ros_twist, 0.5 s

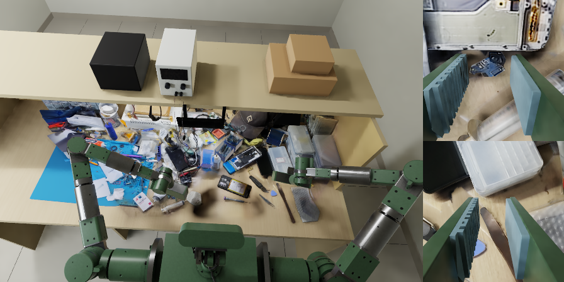R 437 -352 100, 46 -7 -88, -18 -98 -1, 21. L 347 186 17, 3 0 -100, -31 -95 -1, 33. Camera -108 11 1195, 56 0 -83, 4 -100 3

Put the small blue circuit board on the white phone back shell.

right_twist: {linear: {x: 0.000, y: 0.000, z: 0.000}, angular: {x: 0.00, y: 0.00, z: 0.00}}
right_gripper: {position: 0.020}
left_twist: {linear: {x: 0.001, y: 0.000, z: -0.010}, angular: {x: -0.01, y: -0.01, z: 0.01}}
left_gripper: {position: 0.017}
